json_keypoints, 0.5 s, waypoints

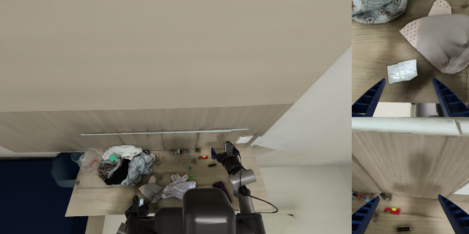R 440 -220 252, 80 11 -59, 13 -99 -1, 102. L 130 316 45, 52 1 -85, 3 -100 1, 81. Camera 47 58 1360, 50 0 -87, -2 -100 -2
{"right": {"points": [343.5, -233.5, 322.9, 431.6, -159.6, 252.9, 447.6, -280.7, 251.8]}, "left": {"points": [68.2, 314.1, 147.2, 132.2, 265.3, 44.9, 128.7, 366.2, 44.4]}}

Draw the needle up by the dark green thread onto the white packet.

{"left": {"points": [-46.9, 262.1, 88.0, 35.4, 220.3, 6.6, 44.3, 274.0, 6.2]}}
